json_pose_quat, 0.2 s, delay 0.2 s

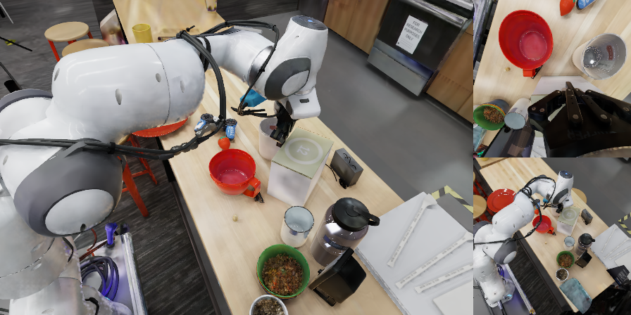R 604 146 143, -3 5 -100, 86 51 0, 0. Camera 250 -289 697, 29 60 -75, 90 -44 0
{"arm": {"position": [0.604, 0.146, 0.143], "rotation": [0.024, -0.494, -0.869, -0.014], "gripper": 0.000}}

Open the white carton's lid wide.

{"arm": {"position": [0.607, 0.144, 0.148], "rotation": [0.024, -0.494, -0.869, -0.013]}}
